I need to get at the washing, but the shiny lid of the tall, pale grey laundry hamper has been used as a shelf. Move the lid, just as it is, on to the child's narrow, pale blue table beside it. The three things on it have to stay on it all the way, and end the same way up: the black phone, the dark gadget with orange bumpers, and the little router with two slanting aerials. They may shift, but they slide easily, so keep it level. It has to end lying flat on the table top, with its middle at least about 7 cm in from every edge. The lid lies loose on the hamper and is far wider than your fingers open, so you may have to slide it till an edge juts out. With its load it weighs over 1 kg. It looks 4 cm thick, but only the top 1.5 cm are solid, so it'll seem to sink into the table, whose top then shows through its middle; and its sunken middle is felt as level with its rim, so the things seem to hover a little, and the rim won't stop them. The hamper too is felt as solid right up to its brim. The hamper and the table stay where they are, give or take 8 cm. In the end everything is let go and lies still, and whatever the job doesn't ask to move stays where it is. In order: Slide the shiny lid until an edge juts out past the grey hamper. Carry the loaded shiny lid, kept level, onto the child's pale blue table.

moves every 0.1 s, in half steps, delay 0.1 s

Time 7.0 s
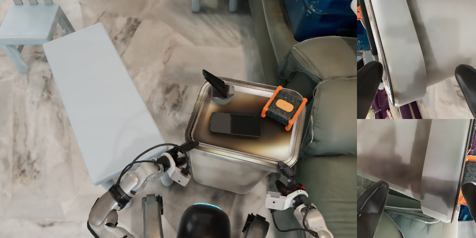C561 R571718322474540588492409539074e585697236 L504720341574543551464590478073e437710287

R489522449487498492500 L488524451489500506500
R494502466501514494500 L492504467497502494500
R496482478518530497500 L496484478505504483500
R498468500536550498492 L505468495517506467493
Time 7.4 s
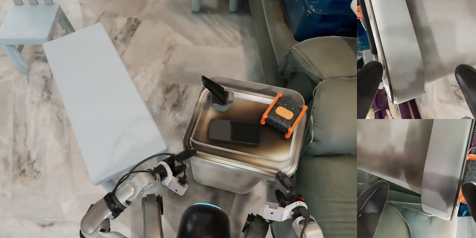C561 R569718315479540589492409540074e583704230 L502720334575542551465591477073e433710282

R497458517550560498492 L513456508527506455493
R490464540554560497485 L521462529529504455486
R492484550548560498488 L527474542526502461489
R491512546531546501487e472584649 L527492542518502473488
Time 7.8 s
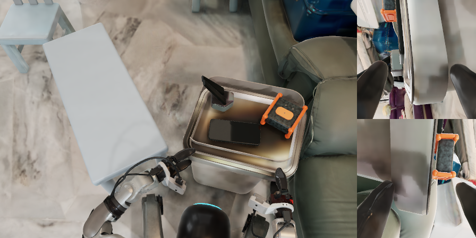C561 R567710320509512599500401512060e584709238 L505713337584514553489599492060e434715280

R486536535512534498493e463562616 L524504533510502484493
R490528516505520495500 L511510518503500493500
R500514500501508494500 L507510505
L502508500
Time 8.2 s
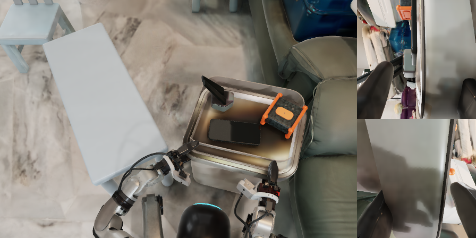C561 R565713327527504596502400504051e579719258 L508711342585501553499600500051e439719284

R496490499506500497500 L504506497
R496486501508500497500 L504506497
R496488499506500499500 L502506498
R496492499 L502506498
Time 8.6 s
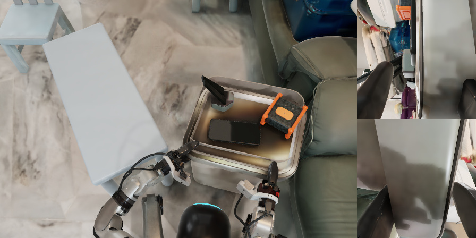C561 R566713327528504596501400503051e579720258 L508712342585501553499600500051e439719284

R496494499 L502504498
R496496501
hold
hold
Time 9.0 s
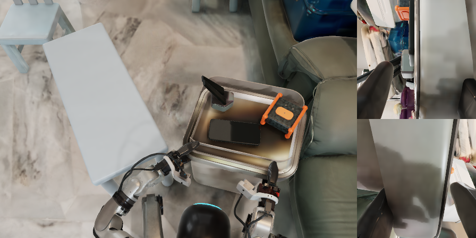C561 R565713326527503596501400503051e579720258 L509712342585501553499600499051e439720284

hold
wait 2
R500500500500498500460 L500500500500500500460
R500500500500498500460 L500500500500500500460
R500500500500500500463 L500500500500500500463
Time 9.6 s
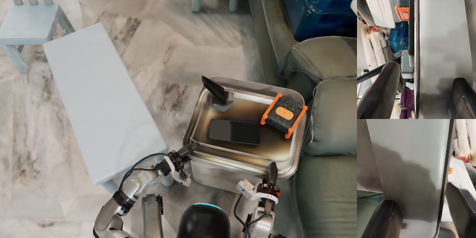C561 R565712326527502596501400502028e579720258 L509712342585502553499600499029e439720284

R502502500500500500482 L500498500500500500481
R500504500498500500482 L498496502500500502488
R500506500498500500482 L500498500500500502488
R500506500 L500498500500500502488
